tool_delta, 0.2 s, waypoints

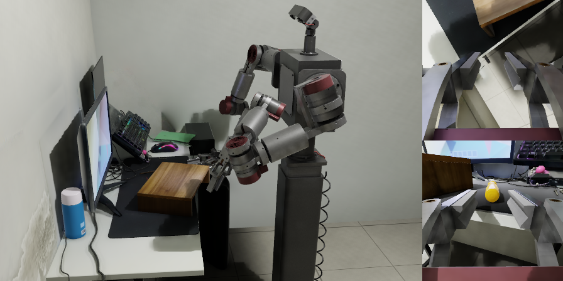R -91 838 1980, -92 6 -39, -39 0 92, 42. L 8 736 1524, -42 90 -8, 45 28 85, 34. Camera 856, 0 34 94, 100 0 0

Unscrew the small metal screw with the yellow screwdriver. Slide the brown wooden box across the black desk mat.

R500500500500500500499 L514517503503506508499
